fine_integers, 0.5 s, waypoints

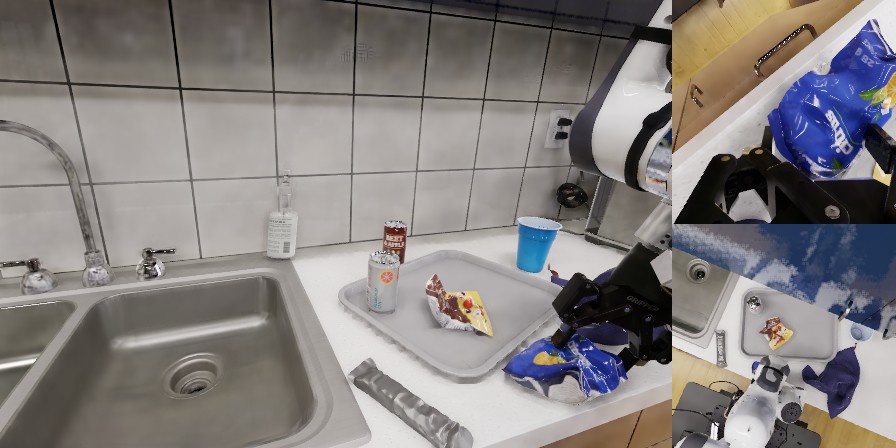R 334 -47 168, 20 28 -94, 54 77 34, 76. Camera 99 401 473, 90 -32 -31, -33 -94 2
33375,-4705,16814,8982,28554,5065,7550

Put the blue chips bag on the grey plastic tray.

33431,-4657,24111,9047,28489,5115,7588
